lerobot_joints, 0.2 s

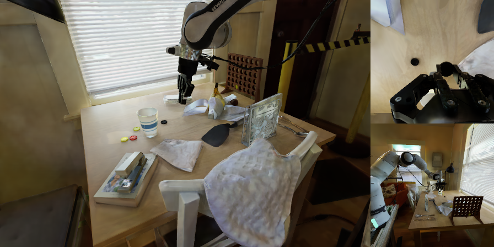R joints 20 39 -7 -88 14 137 -56, 726 211 142, 16 14 -98, -89 45 -8, 29. Camera 167 734 441, 64 -61 -47, -71 -70 -6
{"j1.pos": 20.5, "j2.pos": 39.5, "j3.pos": -6.9, "j4.pos": -87.6, "j5.pos": 13.8, "j6.pos": 137.1, "j7.pos": -56.3, "grip.pos": 33}

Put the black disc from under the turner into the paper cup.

{"j1.pos": 24.0, "j2.pos": 45.4, "j3.pos": -9.2, "j4.pos": -78.4, "j5.pos": 15.5, "j6.pos": 136.5, "j7.pos": -41.1, "grip.pos": 0}
